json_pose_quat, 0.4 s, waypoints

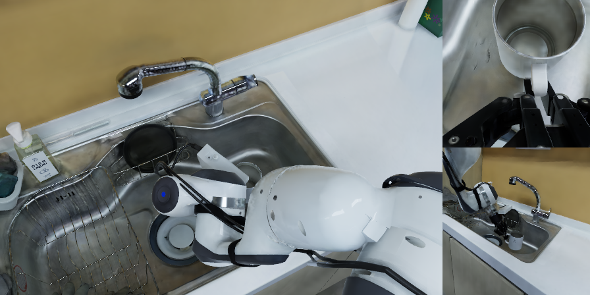R 643 145 -93, 19 -53 -82, -95 -30 -2, 16. Camera 239 391 815, 51 -27 -82, -48 -88 0
{"arm": {"position": [0.643, 0.145, -0.093], "rotation": [0.166, 0.767, -0.569, 0.245], "gripper": 0.016}}

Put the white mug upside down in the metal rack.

{"arm": {"position": [0.612, 0.129, 0.094], "rotation": [0.056, 0.765, -0.629, 0.123], "gripper": 0.000}}
